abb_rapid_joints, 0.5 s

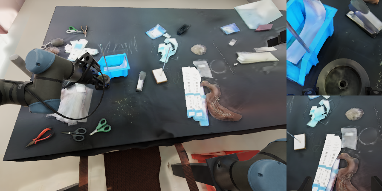R joints -73 -53 -111 -78 84 15, 369 -507 428, 48 1 -88, 1 -100 -1, 88. L joints -104 -110 -119 -16 68 41, 522 79 94, 28 -48 -83, -87 -50 0, 58. Camera 124 -17 656, 45 -15 -88, -17 -98 8
T_ROB_R: MoveAbsJ [-72.6,-53.4,-111.4,-78.5,83.9,14.7], vmax, fine, tool0;
T_ROB_R: g_MoveTo 87.6;
T_ROB_L: MoveAbsJ [-103.8,-110.3,-119.3,-16.0,67.7,41.1], vmax, fine, tool0;
T_ROB_L: g_MoveTo 57.9;

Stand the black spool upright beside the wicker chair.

T_ROB_L: MoveAbsJ [-122.1,-116.2,-110.4,-18.6,68.4,39.2], vmax, fine, tool0;
T_ROB_L: g_MoveTo 46.1;
